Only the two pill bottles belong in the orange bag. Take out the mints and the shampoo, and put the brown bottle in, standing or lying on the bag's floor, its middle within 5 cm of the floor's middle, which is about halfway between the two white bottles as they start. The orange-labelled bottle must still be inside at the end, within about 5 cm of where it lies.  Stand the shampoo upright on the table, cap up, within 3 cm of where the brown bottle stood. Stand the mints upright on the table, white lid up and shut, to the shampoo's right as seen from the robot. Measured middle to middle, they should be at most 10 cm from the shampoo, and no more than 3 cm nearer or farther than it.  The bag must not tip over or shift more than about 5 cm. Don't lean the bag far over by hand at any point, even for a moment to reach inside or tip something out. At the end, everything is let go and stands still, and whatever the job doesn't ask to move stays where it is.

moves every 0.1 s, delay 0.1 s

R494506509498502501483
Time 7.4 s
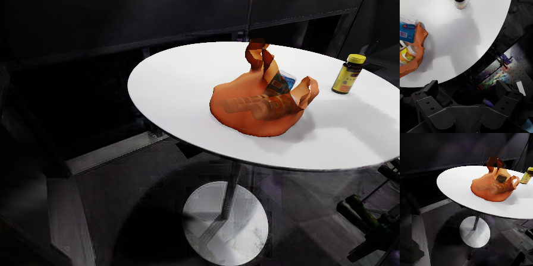C539 R605492333501600499598499481085

R487511518496504502483
R475522535492507503484
R467529545490509504500
R460536555488511505500
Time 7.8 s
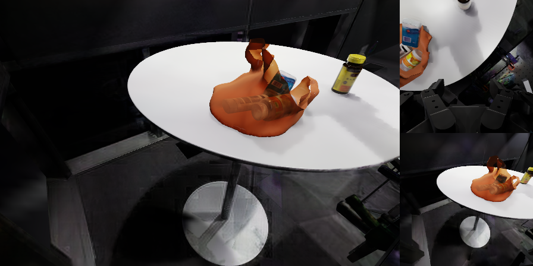C539 R599497341498600493597500476068

R458537557488512506500
R457537558487513506500
R457537558487513505500
R457537558487512505500
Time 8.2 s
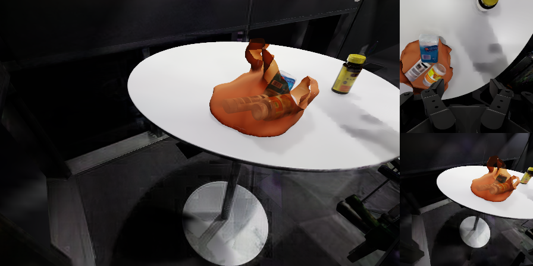C539 R584510362489597479592502461068

R457538557487512505500
R460544545489510505500
R463550532491509504500
R475545511495505502500
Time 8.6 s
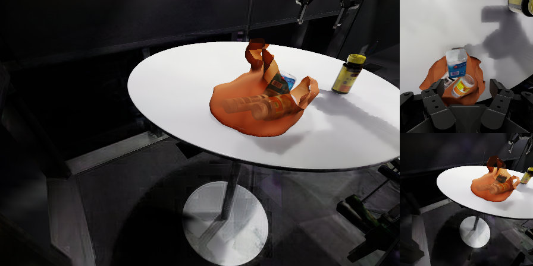C539 R567527382478592467585501447068

R485536498497502501500
R495519492
R497509495
R499502498
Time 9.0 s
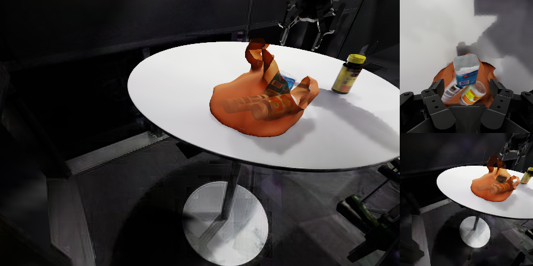C539 R564535382477591465584501445068

R499502498
R499502499
R499502499
R500502499
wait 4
R497510496
R493520492
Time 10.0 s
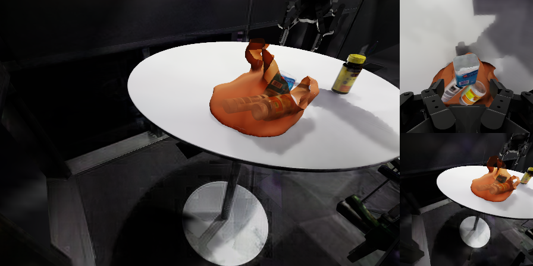C539 R564536382477591465584500445068

R489534487
R487540485
R488543484
R489540484
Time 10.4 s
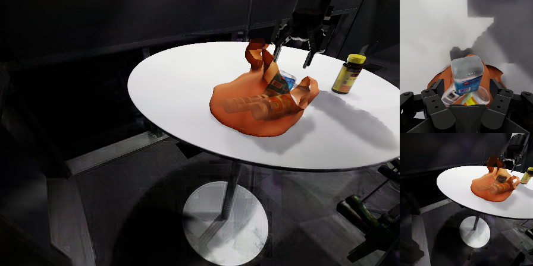C539 R560548378477591465584500445068

R492531488
R494523490
R497512496
R499505497
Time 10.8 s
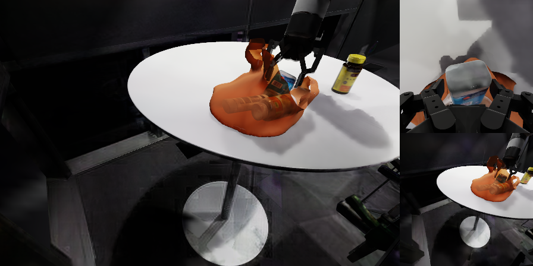C539 R557558373477591465584500445068

R500501500
hold
R500499501
R500498501
R500498501500500500460
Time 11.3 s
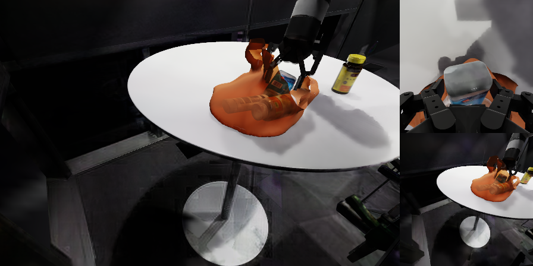C539 R557559373477591465584500445068

R500498501500500500460
R500498501500500500460
R500499501500500500460
R500499500500500500460
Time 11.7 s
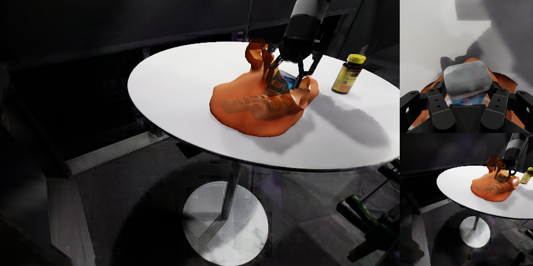C539 R557559373477591464584500445058

R500499500500500500460
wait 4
R502487503
R503475505500501500490
R512460521500508493490
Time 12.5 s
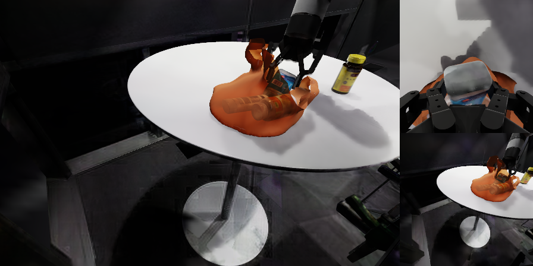C539 R557556373477590464584500445058

R519453534499515487490
R529452552498525478490
R533458558497530474490
R539468556497534471490
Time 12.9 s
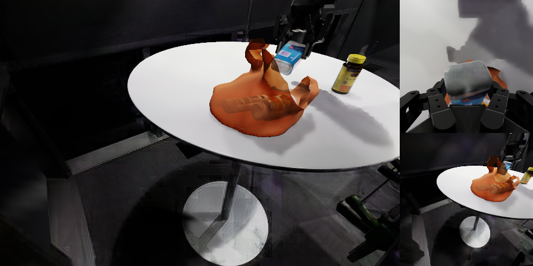C539 R564540386487593467569485429058

R541475549497534471490
R545485537497534471490
R547492530497534470490
R549500520496534470490
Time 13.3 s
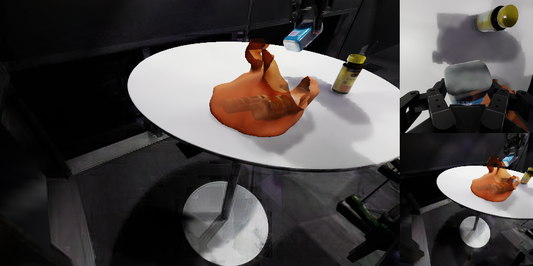C539 R578531403507593465524464410058

R549503516496534471490
R550505512496534471490
R552505510497533471490
R555508501497533470490
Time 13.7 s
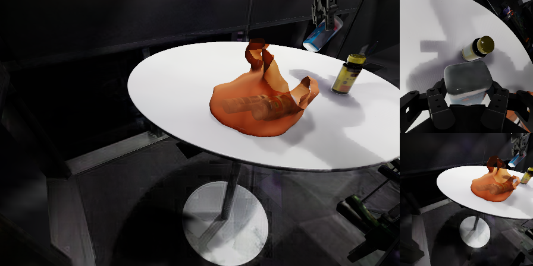C539 R596531409523586454470462413058

R557511493497534471490
R560515480496534471490
R561517472496534471490
R558524468496531473490
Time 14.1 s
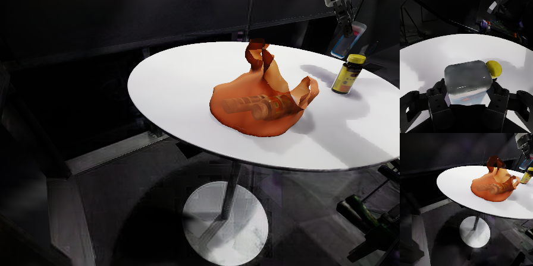C539 R616534406530574440426479436058

R553528470497528476490
R533531481498517485490
R516529490499508493490
R503519499
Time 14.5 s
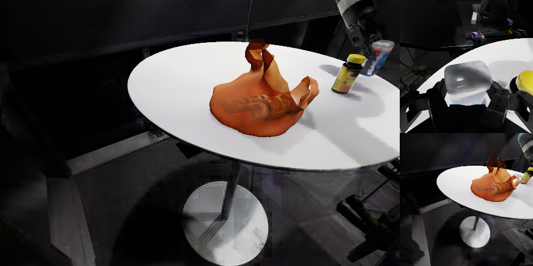C539 R632545397528564428407499463058

R502509499
R501502500
R501502499
R501502499
R501502500
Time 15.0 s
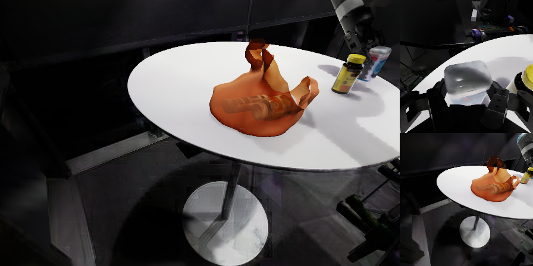C539 R632547396528564428407499463058

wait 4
R501507500
R501513500
R501513500
R500508500
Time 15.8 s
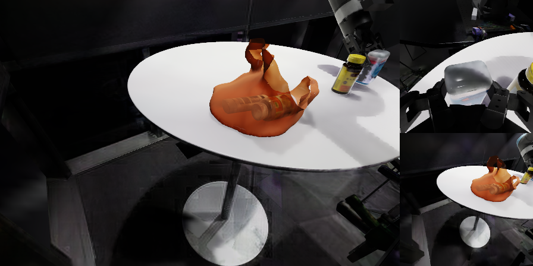C539 R633550397528564428407499463058

R500504500500500500516
R500502500500500500516
R500501500500500500516
R500501499500500500511
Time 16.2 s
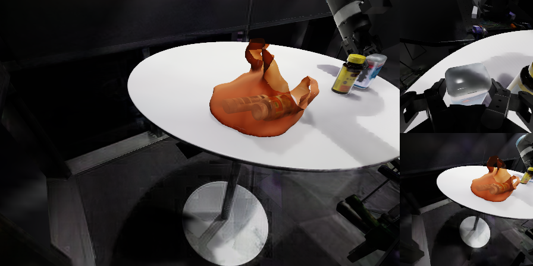C539 R633551397528564428407499463068

hold
hold
hold
hold
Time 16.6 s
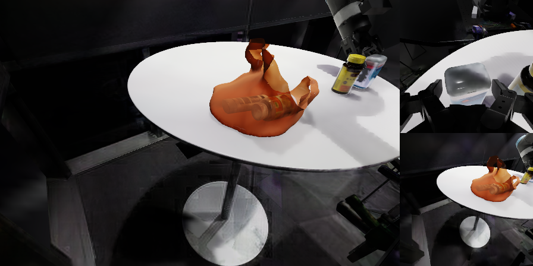C539 R633552396528564428407499463073

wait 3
R496492509
R493484518
R477474529502495504500
R463471532504491508500
R441474528507484515500
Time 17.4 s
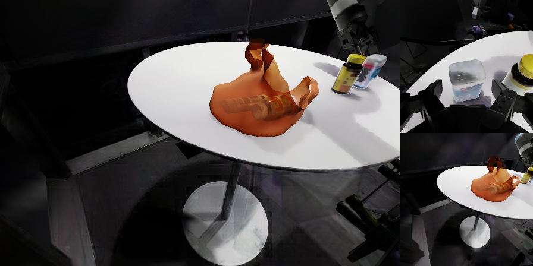C539 R628545403529566430408498460073

R429480521509479520500
R422484505511474525463
R422482496513472527463
R430484476514470529465
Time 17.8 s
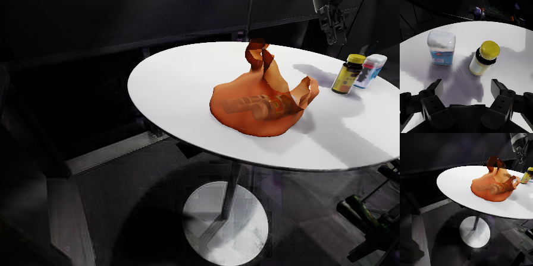C539 R604538409526580446425482437064

R436486463514469529479
R444488448514469529494
R447487445514470529500
R448490442514470529500
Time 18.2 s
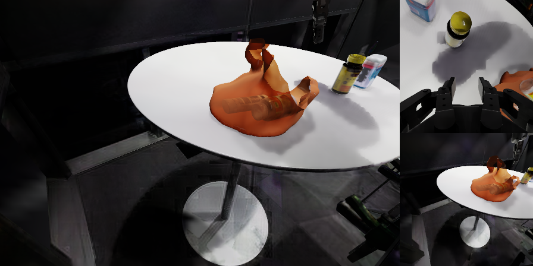C539 R582534395510594468463474411036

R447492442514470529500
R446496442514470529500
R446499443514469529500
R449512451512474525500
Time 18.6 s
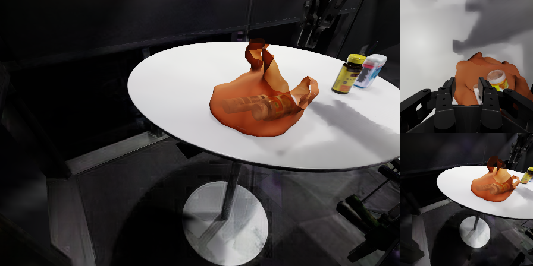C539 R564532374483597484507485401035

R452524458510478520500
R467530474505488511500
R479527485503494505500
R492516496
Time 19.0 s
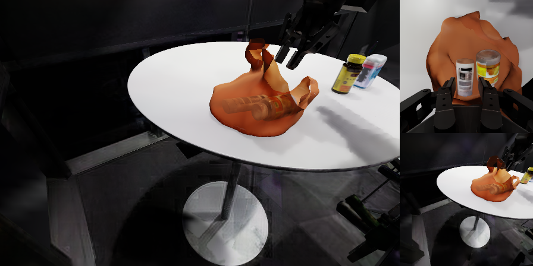C539 R549540361465593488532500405035

R495507497
R498501498
R498501499
hold
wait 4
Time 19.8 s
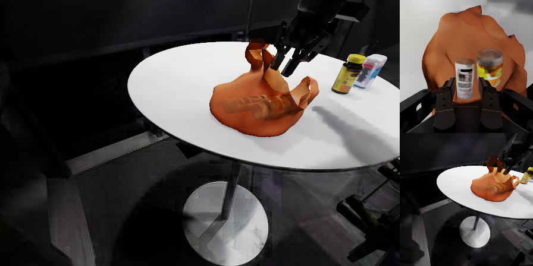C539 R548543361465593488532500405035

hold
R494510497499501500472
R488521495499501500472
R483531493500502500474
R482533493500501500490
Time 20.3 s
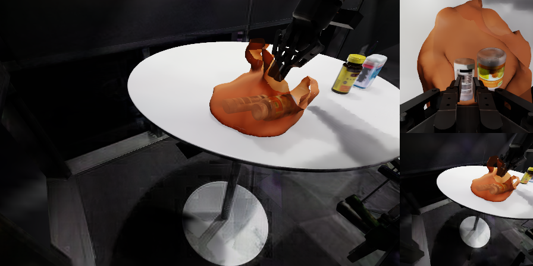C539 R545547360465593488531500405013

R488528494
R494522496
R501512496
R502506494
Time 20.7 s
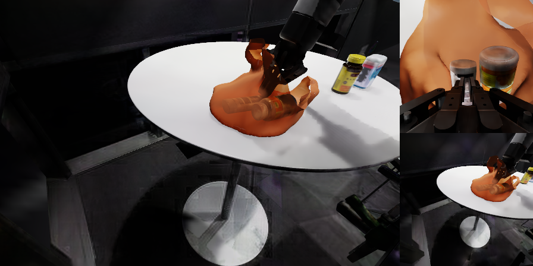C539 R541556358465593488531500405008

R503502492500501500511
R503501492500501500511
R502501493500500500521
R502500494500500500511
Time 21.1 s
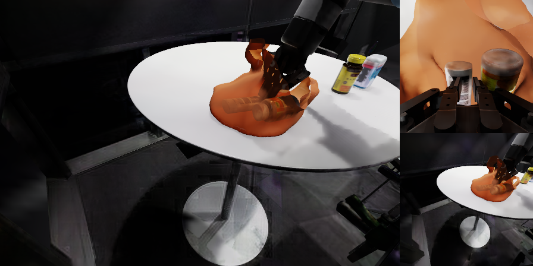C539 R542558356464593489530500405019

R502500495500500500510
R502500497
hold
hold
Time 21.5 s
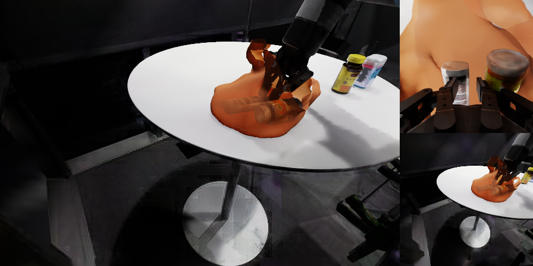C539 R542558354464593488530500405030

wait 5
R499496503
R498494506500499500500
R500495513500499500517
R503498517500499500517
R504505513500500500516
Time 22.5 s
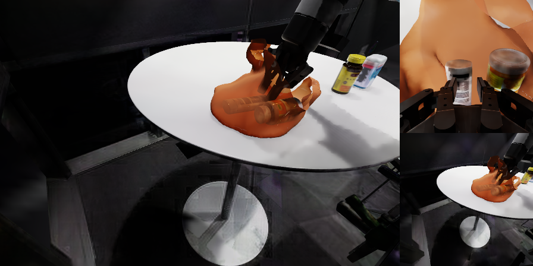C539 R542556357465593488531500405037

R502510506
R500513501
R500512502
R500509501
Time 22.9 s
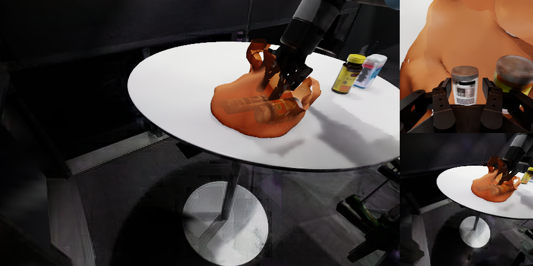C539 R543559359465593488531500405047

R500506501
R500504501
R500503501
R500502501500500500460
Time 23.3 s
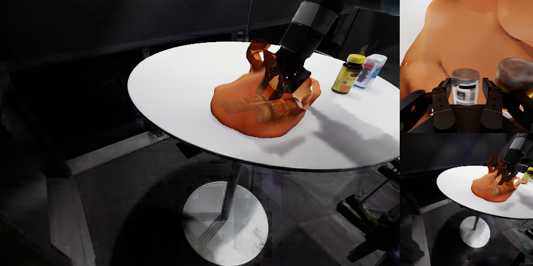C539 R543560359465593488531500405047

R500502500500500500460
R500502501500500500460
R500502500500500500460
R500502500500500500460
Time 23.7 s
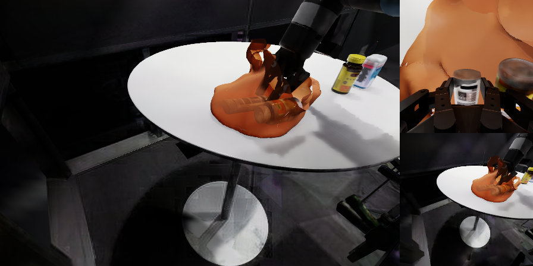C539 R543561359464593488531500405040

R500501500500500500460
hold
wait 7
R504493502500500498490
R507485503500500496490
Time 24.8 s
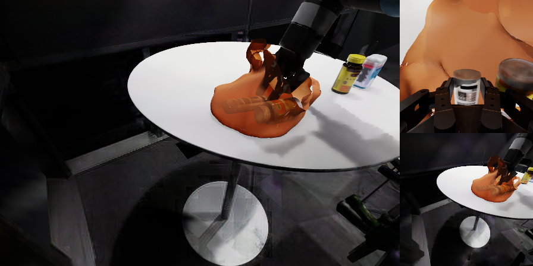C539 R543561359465593488531500405040

R517473509502500491490
R524466513504500488490
R536460520506500484490
R543458522507500482490
